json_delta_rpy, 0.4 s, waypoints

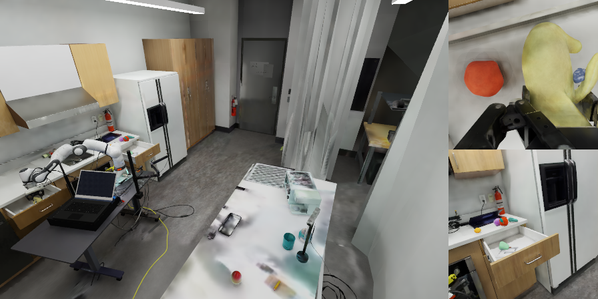R 527 571 120, -2 5 -100, 46 89 3, 56. Camera -1600 1720 1543, 19 -86 -48, -98 -21 0

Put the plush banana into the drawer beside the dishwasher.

{"arm": {"position": {"x": 22.7, "y": 11.4, "z": -26.3}, "rotation": {"roll": 1.4, "pitch": -3.1, "yaw": -0.6}, "grip": 0.20}}
